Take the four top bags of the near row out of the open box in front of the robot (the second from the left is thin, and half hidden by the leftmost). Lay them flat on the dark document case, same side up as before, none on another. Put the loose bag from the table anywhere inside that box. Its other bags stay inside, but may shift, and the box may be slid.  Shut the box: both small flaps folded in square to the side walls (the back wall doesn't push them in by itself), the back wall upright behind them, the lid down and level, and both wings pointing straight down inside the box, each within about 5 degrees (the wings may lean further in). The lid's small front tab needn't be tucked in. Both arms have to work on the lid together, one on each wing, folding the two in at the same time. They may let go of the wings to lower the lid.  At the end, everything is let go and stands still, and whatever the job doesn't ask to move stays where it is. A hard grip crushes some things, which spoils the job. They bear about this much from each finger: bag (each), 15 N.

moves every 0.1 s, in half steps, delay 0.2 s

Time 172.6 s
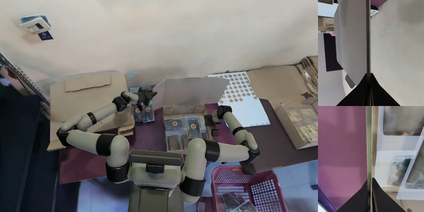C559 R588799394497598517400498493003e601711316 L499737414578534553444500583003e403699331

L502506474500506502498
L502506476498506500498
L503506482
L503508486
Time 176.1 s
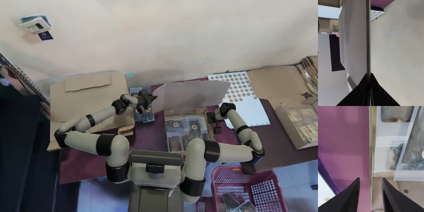C559 R590788394498598521400499494030e603704313 L499738409580534550448499585003e402698329

R501470508512498505540
R507470512516498505540
R509470513518496503540
R511474509518496501528
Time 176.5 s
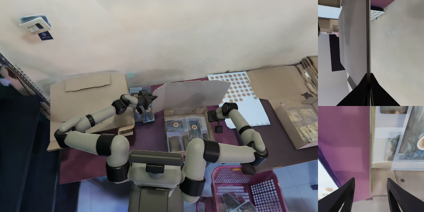C559 R590782395495596527400497492053e604700310 L499738409580534550448499585003e402698329

R506480506512498501516
R508480505512498503506
R507476510516496505500
R509470511518496503500
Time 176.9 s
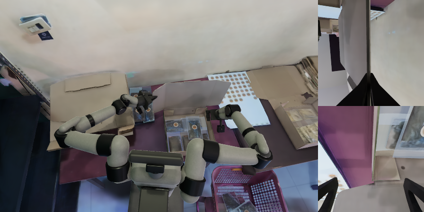C559 R592778397493593537401497490089e605696306 L499738409580534550448499585003e402698329

R511470511518496503500
R509472509518494503500
R511474507518496503500
R509474507518496503500
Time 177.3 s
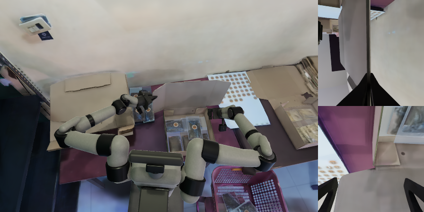C559 R594772400490586549401495487090e606692303 L499738409580534550448499585003e402698329

R507476508518496503500
R506480504516494503500
R506480504516494503500
R506478506518496503500
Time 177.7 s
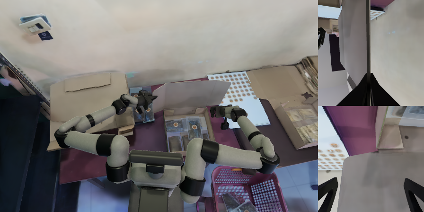C559 R596766403487578561401496485090e606687300 L499738409580534550448499585003e402698329

R504478506516496505500
R504480506516494505500
R506478506518494503500
R510480505516496503500
